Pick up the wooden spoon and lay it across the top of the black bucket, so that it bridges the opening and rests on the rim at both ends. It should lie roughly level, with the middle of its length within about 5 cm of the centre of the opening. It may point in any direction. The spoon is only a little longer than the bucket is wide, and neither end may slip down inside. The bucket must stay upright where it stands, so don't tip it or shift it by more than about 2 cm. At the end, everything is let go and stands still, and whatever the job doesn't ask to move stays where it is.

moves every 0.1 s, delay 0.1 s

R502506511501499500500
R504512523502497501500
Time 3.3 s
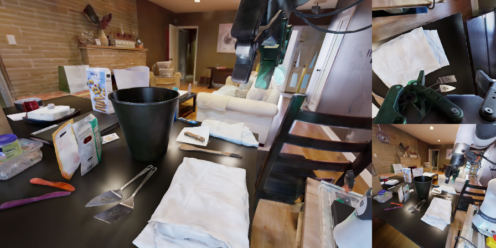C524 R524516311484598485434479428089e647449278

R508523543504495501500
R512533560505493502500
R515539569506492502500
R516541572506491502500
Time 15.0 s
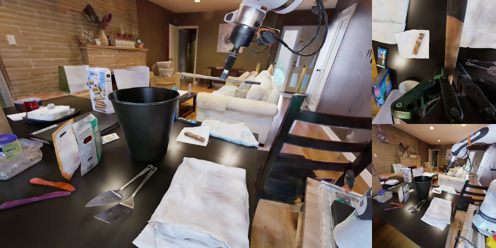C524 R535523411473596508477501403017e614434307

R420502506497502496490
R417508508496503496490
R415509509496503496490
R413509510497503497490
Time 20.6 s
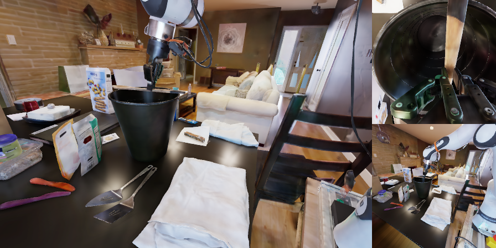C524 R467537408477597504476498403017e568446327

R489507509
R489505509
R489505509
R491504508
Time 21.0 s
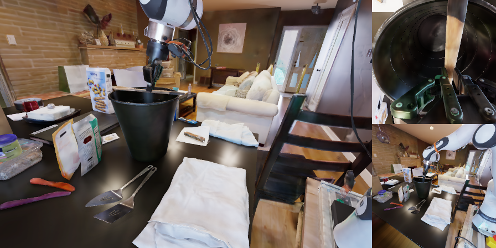C524 R466538408477597504476498403017e567447327

R493504506
R496502504
R499500503
hold
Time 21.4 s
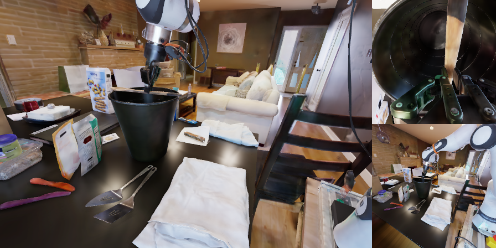C524 R464540410477597505475499403017e565448328

R502498500
R502499499
R502499497
R502500497
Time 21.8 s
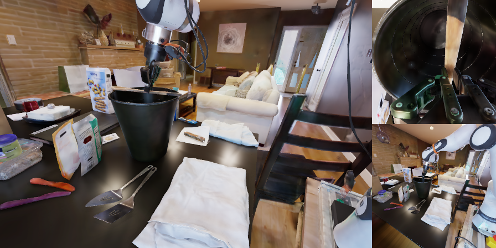C524 R464540411477597505475499403017e565448328

R502500497
R502500498
R502500498
R502500498
R502500498
R502500498
R502500498
R502500498
R502500498
R502499498
R502499498
R502499498
R502499499
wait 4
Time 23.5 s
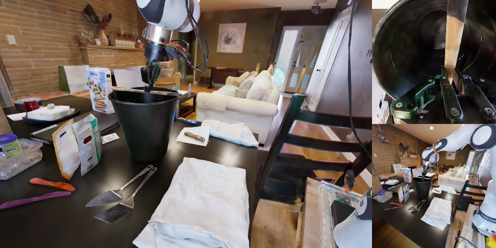C524 R464539410477597505475499403017e566448328

hold
R500500500500500500540
R500500500500500500540
R500500500500500500540
R500500500500500500529
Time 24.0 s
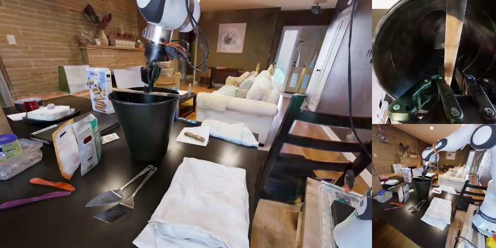C524 R465539410476597505475499403032e566448328

R500500500500500500520
R500500500500500500510
hold
hold
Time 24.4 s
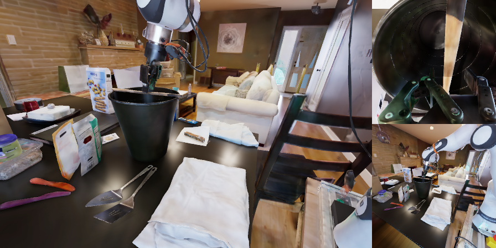C524 R465539410476597505475499403057e566448328

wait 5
R501494500
R503487499
R509474498
R514462497
R521455496
R527453496
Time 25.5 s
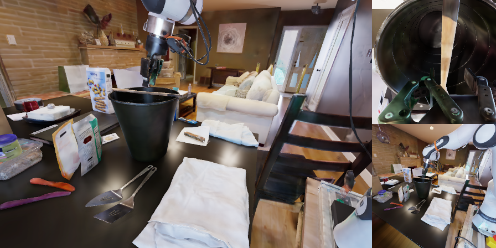C524 R465534409476597504475498403057e568446327

R527462497
R525471497
R520483498502501498500
R515491500502501497500
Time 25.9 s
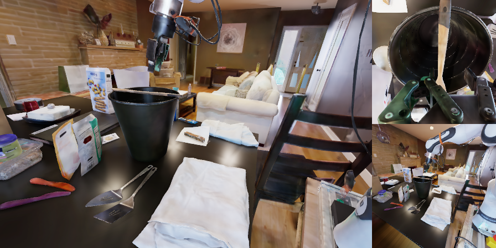C524 R472520407474597504476497403057e576442324

R510497502502501497500
R507500503502501498500
R505501504
R504502504
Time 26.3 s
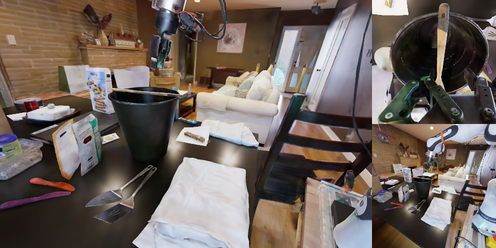C524 R474518406475597504476498403057e578440322

R503501505
R503500505
R502500505
R501500504
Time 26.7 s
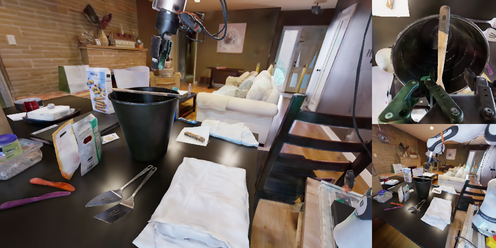C524 R475518406476597505476499403057e578440322

R500500503
R499500502
hold
hold
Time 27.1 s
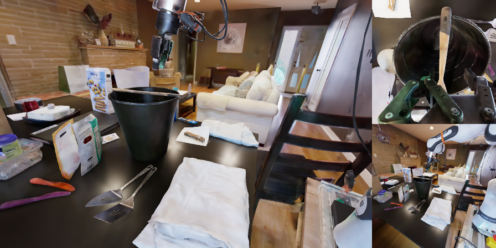C524 R476518407477597505475499403057e578440322

hold
hold
hold
hold
hold
